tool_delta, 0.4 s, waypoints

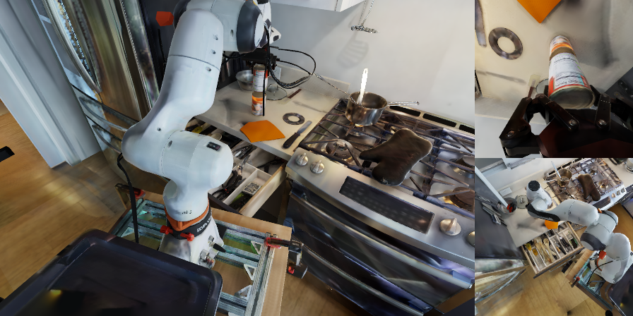R 115 489 1176, 10 94 32, -95 -1 31, 75. Camera 706, 0 67 75, 100 0 0

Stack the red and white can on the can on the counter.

R512501528500500500460
